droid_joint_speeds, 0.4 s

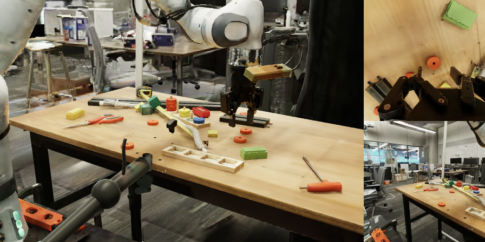R joints -24 30 0 -95 0 124 -93, 620 -276 57, 0 0 -100, -93 37 0, 60. Camera -446 -809 437, 78 54 -30, 57 -82 0

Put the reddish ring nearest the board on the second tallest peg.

[-0.01, 0.03, 0.01, -0.03, 0.00, 0.06, 0.00, 0.28]
